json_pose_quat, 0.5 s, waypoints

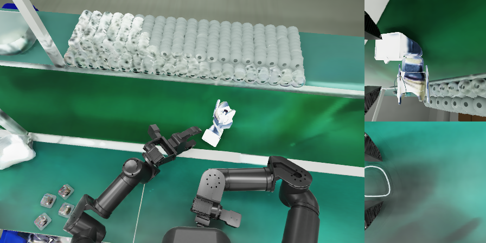R 229 -61 7, 0 0 -100, -95 32 0, 58. L 553 -48 116, 51 -75 -42, 33 -28 90, 69. Camera 79 24 1096, 49 0 -87, -1 -100 0
{"right": {"position": [0.229, -0.061, 0.007], "rotation": [0.002, 0.584, -0.812, 0.000], "gripper": 0.058}, "left": {"position": [0.553, -0.048, 0.116], "rotation": [0.522, 0.790, 0.295, 0.129], "gripper": 0.069}}

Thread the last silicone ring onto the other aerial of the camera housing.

{"right": {"position": [0.228, -0.061, 0.009], "rotation": [0.003, 0.584, -0.812, 0.000], "gripper": 0.036}, "left": {"rotation": [0.522, 0.790, 0.295, 0.128], "gripper": 0.070}}
